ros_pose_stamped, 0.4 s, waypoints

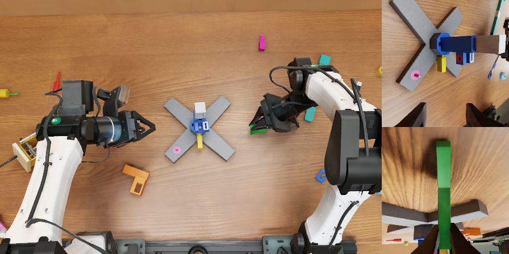R 325 -151 60, -13 60 -79, -99 -15 5, 9. L 280 136 182, 24 -69 -68, -1 -70 71, 36. Camera 21 36 913, 34 -1 -94, -2 -100 0
right_pose: {position: {x: 0.3255, y: -0.1507, z: 0.0600}, orientation: {x: -0.712, y: 0.622, z: 0.261, w: 0.195}}
right_gripper: {position: 0.0092}
left_pose: {position: {x: 0.2799, y: 0.1360, z: 0.1815}, orientation: {x: 0.916, y: 0.044, z: 0.113, w: 0.383}}
left_gripper: {position: 0.0356}

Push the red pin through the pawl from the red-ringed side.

right_pose: {position: {x: 0.3335, y: -0.1513, z: 0.0828}, orientation: {x: -0.721, y: 0.614, z: 0.245, w: 0.208}}
right_gripper: {position: 0.0000}
left_pose: {position: {x: 0.2796, y: 0.1358, z: 0.1817}, orientation: {x: 0.916, y: 0.044, z: 0.113, w: 0.383}}
left_gripper: {position: 0.0359}
